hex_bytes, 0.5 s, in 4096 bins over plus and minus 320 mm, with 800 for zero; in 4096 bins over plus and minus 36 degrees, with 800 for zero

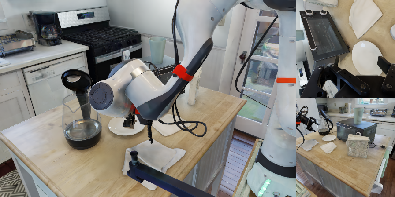R -49 456 734, 19 59 78, -9 81 -59, 88. Camera 611, 0 48 88, 100 0 0

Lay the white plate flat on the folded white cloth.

76396785C81865F717018
